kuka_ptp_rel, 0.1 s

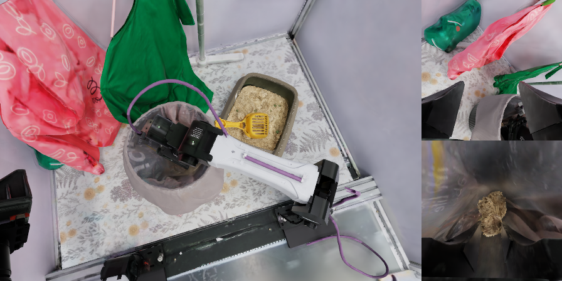R joints 50 117 110 -60 -2 1, 286 47 159, 23 32 -92, 77 -64 -3, 31. L joints -5 49 82 -52 -24 -49, 241 334 415, 89 35 -30, 46 -65 61, 87. Camera 144 -1 767, 26 -7 -96, -27 -96 0

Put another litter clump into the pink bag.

R: PTP_REL {A1 0.03, A2 0.04, A3 0.04, A4 -0.01, A5 -0.09, A6 -0.15}
R: GRIP(24.3)
